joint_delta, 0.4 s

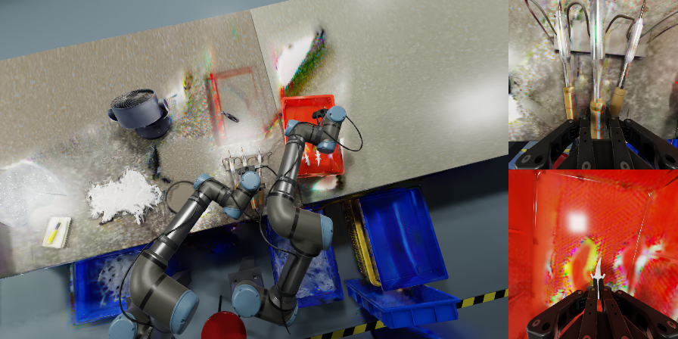R joints -120 -145 -51 -76 90 -31, 646 -771 36, -1 1 -100, 2 -100 -1, 6. L joints -134 -133 -68 -70 90 -44, 449 -367 70, 0 0 -100, 0 -100 0, 29. Camera 320 -351 1340, 18 -4 -98, -22 -98 0

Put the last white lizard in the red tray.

R500494493514499500495 L505465488546500505471
